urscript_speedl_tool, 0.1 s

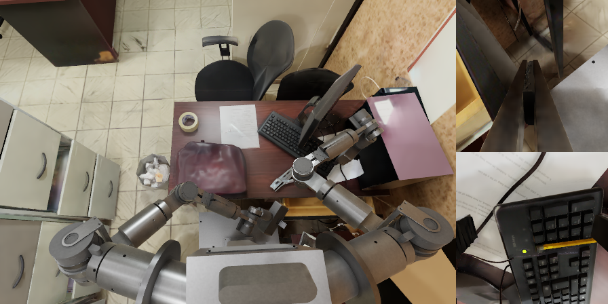R 578 1149 364, 0 100 0, -71 0 -71, 96. L 292 1302 36, 61 77 -16, -55 27 -79, 0. Camera 1259, -1 95 32, 100 1 0

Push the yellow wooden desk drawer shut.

speedl(in_tool([0.000, 0.000, 0.000, 0.00, 0.00, 0.00]), a=5) # right
rq_move(0) # right
speedl(in_tool([-0.026, -0.022, -0.004, 0.13, -0.11, 0.12]), a=5) # left
rq_move(255) # left
